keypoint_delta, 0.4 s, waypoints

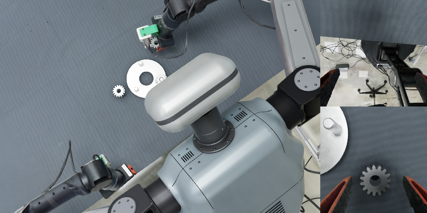R -10 1316 451, -33 94 -9, -28 0 96, 60. L -116 1268 -35, 20 98 -10, 76 -9 65, 91. Camera 1361, 0 99 16, 100 0 0

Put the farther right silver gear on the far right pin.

R500524497502500494498500502
